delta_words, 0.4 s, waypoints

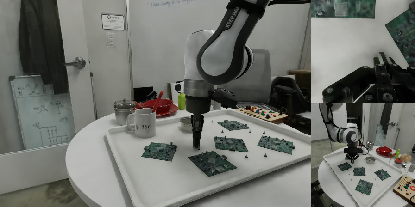R 128 281 542, 1 100 0, -23 0 -97, 1. Camera 305, 0 25 97, 100 2 0

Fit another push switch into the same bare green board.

R right 7 up 38 tipaway 0 close 1
